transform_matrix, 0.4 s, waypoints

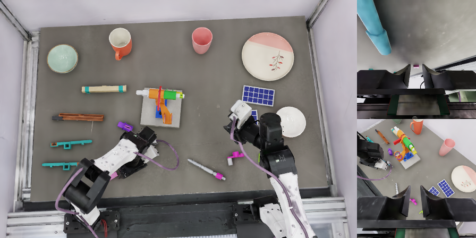R 282 -187 248, 62 61 -49, 71 -71 2, 27. L 176 204 14, -14 24 -96, -87 -49 1, 35. Camera -14 -11 1441, 26 -1 -97, -5 -100 0
right matrix: 0.341 0.706 0.620 0.282 0.359 -0.708 0.609 -0.187 0.869 0.015 -0.495 0.248; gripper: 0.027
left matrix: 0.470 -0.871 -0.143 0.176 -0.836 -0.492 0.243 0.204 -0.282 0.005 -0.960 0.014; gripper: 0.035

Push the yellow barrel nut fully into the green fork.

right matrix: 0.341 0.707 0.620 0.281 0.359 -0.707 0.609 -0.187 0.869 0.015 -0.494 0.248; gripper: 0.028
left matrix: 0.466 -0.872 -0.150 0.172 -0.831 -0.490 0.264 0.210 -0.303 0.002 -0.953 0.042
